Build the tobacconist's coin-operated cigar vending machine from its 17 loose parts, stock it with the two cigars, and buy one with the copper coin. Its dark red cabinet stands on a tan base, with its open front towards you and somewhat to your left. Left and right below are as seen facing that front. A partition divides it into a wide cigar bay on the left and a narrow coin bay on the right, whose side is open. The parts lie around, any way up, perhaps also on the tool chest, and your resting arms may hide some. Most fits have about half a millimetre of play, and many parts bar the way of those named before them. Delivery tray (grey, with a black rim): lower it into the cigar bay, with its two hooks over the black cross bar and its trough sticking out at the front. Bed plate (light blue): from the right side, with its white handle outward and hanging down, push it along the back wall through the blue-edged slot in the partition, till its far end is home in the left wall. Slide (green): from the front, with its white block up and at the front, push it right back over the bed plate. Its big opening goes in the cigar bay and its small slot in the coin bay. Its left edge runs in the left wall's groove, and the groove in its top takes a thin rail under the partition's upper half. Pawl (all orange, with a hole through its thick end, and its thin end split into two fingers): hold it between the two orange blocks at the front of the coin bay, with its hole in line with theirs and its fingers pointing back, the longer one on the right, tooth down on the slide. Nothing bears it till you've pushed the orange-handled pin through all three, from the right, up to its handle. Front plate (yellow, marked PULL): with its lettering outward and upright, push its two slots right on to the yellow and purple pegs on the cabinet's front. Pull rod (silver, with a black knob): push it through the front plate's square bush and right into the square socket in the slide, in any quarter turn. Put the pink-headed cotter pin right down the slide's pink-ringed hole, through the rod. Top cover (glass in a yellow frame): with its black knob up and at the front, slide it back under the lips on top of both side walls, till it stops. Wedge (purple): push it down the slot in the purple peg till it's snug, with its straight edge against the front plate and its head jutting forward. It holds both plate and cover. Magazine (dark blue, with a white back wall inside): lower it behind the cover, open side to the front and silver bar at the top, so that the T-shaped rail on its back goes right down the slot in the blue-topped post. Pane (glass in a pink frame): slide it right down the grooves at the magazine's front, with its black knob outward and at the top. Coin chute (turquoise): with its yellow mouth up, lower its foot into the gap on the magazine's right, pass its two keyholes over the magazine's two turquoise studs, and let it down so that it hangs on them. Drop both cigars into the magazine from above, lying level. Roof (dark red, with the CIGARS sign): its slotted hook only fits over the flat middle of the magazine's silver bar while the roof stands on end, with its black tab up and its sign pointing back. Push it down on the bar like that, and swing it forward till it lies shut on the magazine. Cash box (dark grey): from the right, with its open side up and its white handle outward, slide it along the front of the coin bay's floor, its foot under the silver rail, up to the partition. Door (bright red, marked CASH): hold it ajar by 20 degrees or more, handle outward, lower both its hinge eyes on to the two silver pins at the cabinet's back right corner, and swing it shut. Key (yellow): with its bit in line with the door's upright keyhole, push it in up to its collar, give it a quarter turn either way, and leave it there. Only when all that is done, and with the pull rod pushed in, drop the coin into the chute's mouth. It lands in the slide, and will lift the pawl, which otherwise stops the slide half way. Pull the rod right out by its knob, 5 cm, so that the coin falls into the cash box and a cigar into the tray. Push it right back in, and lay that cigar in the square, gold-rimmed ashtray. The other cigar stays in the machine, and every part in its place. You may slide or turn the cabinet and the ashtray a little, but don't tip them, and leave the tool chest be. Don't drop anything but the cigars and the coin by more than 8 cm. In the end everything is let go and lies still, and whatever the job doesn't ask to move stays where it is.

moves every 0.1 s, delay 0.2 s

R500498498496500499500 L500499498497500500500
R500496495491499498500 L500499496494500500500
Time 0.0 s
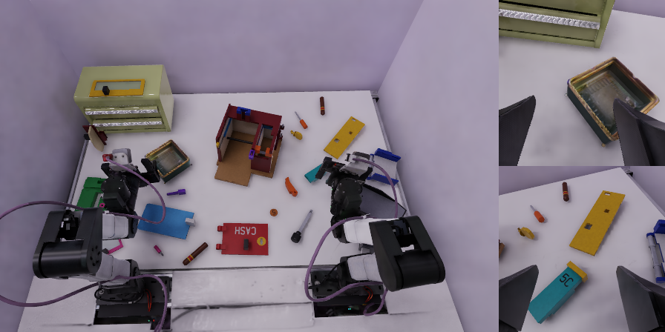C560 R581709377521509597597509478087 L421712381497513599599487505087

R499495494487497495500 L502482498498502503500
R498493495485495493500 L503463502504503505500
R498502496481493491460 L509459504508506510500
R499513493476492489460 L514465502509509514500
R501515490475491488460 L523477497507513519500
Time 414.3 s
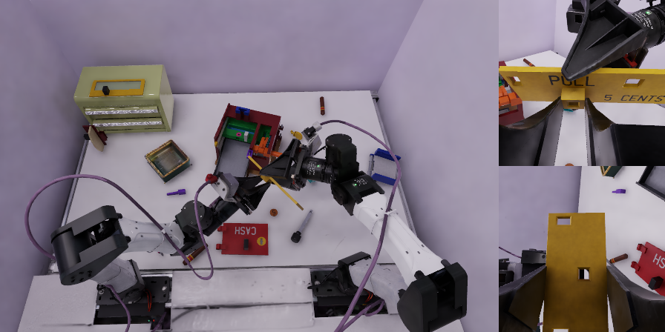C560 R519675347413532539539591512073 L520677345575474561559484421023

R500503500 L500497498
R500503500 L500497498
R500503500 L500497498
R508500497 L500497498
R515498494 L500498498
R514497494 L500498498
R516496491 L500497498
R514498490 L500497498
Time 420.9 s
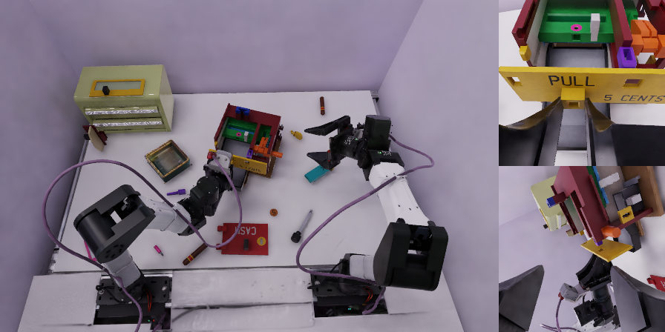C560 R552684379441548565518586453075 L493710377529514595596499471023

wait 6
L501499502
L501499503
L502500504
L502501505
L502503505
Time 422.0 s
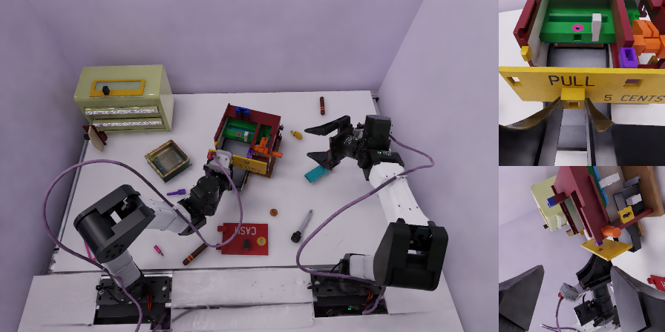C560 R552684379441548565518586453075 L493709378528513595596499471023

L502504505
L502504504
L502503502
L502503501
L502502500
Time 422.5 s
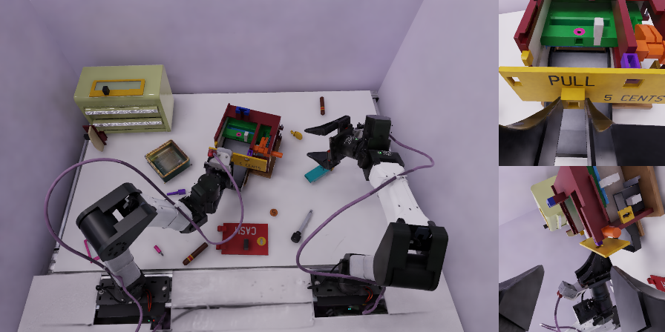C560 R552684379441548565518586453075 L493709379527513595596499472023

L502502500
L502502500
L502502500
L502501500
hold
L502499500
L501498500
hold
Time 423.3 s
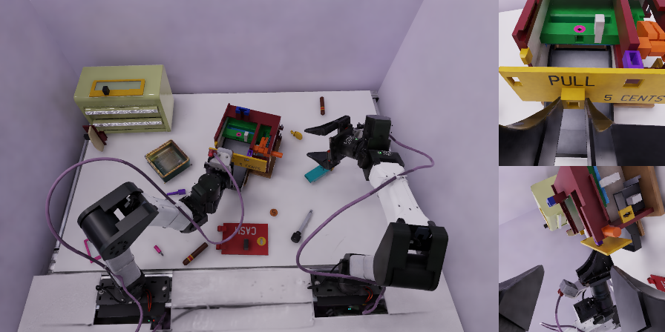C560 R552684379441548565518586453075 L493710379528514595596500472023

hold
hold
hold
hold
hold
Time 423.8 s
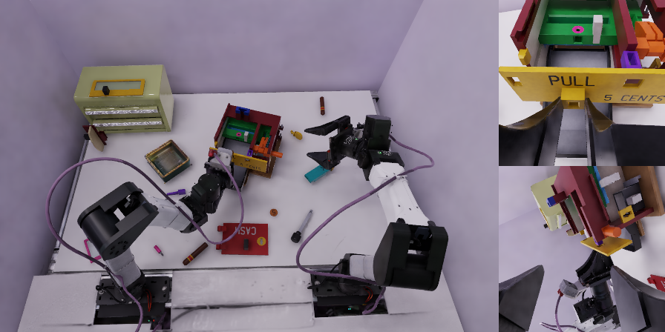C560 R552684379440548565518586453075 L493710379528514595596500472023

hold
L502501500
L503502500
L503502502
L502502502
L502501502
L501500502
L502500503
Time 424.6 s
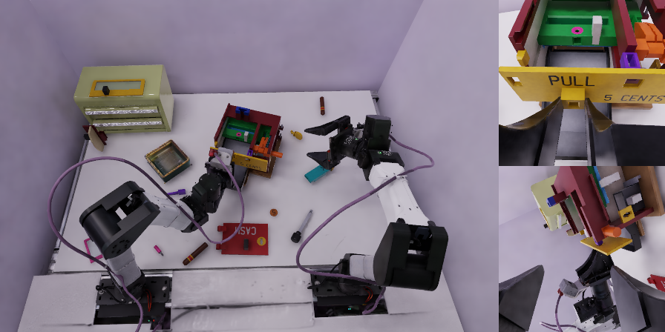C560 R552684379440548565518586453075 L494710380528514595596499472023

L502501504
L502502505
L502502505
L502501505
L502500504
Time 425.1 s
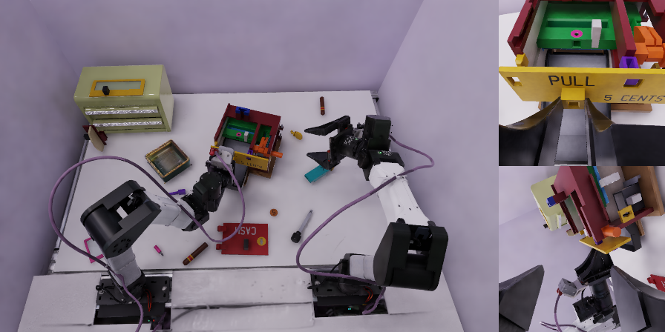C560 R552684379440548564518586453075 L494710381528513595596499472023

L502500503
L501500502
L501500502
hold
hold
